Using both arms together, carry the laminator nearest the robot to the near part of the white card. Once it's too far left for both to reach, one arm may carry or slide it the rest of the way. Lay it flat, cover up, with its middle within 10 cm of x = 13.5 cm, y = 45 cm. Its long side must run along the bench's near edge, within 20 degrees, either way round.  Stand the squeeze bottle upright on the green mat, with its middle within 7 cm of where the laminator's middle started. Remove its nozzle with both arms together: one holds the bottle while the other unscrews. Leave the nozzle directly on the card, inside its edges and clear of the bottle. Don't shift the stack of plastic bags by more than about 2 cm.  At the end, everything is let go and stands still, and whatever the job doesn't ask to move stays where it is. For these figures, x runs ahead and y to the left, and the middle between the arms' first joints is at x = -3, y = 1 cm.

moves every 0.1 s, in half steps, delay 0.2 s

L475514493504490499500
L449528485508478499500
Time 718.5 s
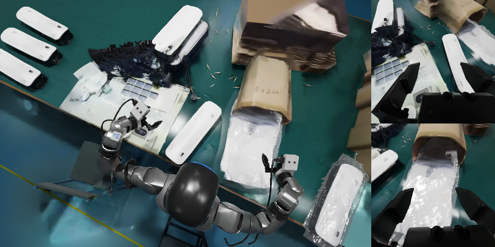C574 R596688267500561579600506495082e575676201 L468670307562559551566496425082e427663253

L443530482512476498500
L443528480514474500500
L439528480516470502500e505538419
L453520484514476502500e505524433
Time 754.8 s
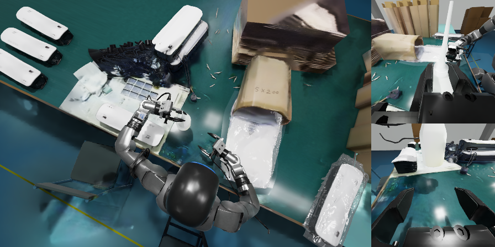C574 R523711288423521561562499578079e567688217 L503679305595518475475501403026e440668273

R525522492492504497500 L543552476499524504490
R519522493491502495500 L538552481499522504490
R515522492491502495500 L532542485500520502490
R515522492491502495500 L526534486500516502490
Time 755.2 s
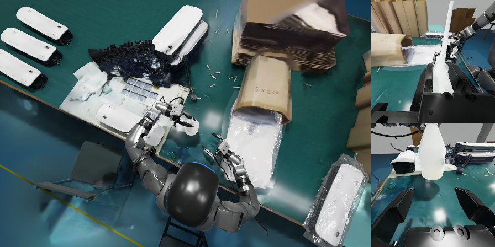C574 R527711288424518562563500577079e567689216 L512686300590518461460500408026e447674277

R513520492491502495500 L517530490502512502490
R511518494491502495500 L513524490502508502490
R507514495494502497500 L511520492502506500490
R503508495 L511516492500506500490
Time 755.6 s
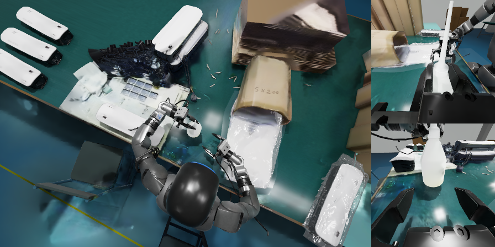C574 R528713288424520562564500577079e567688216 L515692299587519455454499411026e452678279

R502504498 L511518490500506500490
L511518490500506500490
L511516490500506500490
L511512490498506500490
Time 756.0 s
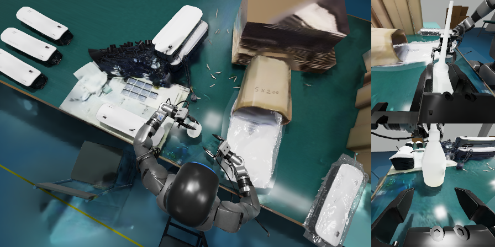C574 R528714287425522562564501577079e567688215 L515695299587519455454500411026e454679279

L509506491498506500490
L509502489500506500490
L509502491500506500490
L511502490500506500490
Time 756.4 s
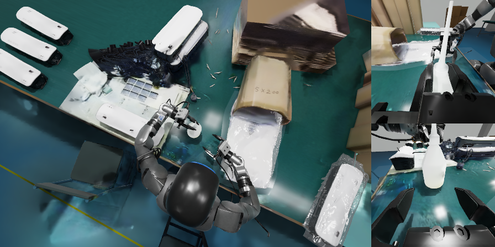C574 R528714287425522562564501577079e567688215 L515697299587519454454500411026e455680279

L511500490
L507498493
L505498495
L504498497
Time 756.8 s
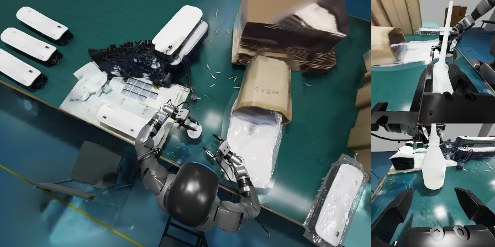C574 R528714287425522562564501577079e567688215 L516697298586519453452500412026e455680279

hold
hold
hold
hold
